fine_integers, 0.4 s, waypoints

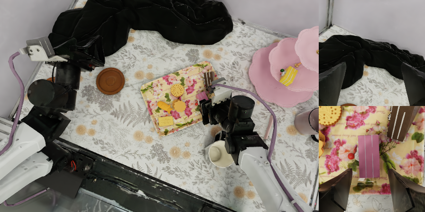R 361 -107 42, 53 52 -66, 69 -72 -1, 57. L 351 299 258, 96 26 10, 20 -90 39, 86. Camera 153 2 765, 19 8 -98, 36 -93 0
36147,-10730,4184,-24229,-9749,-10826,5678,35146,29901,25785,19298,6603,22554,8620

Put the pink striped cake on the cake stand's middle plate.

36074,-10544,3584,-24160,-9799,-10867,5680,35146,29901,25793,19292,6603,22556,8620
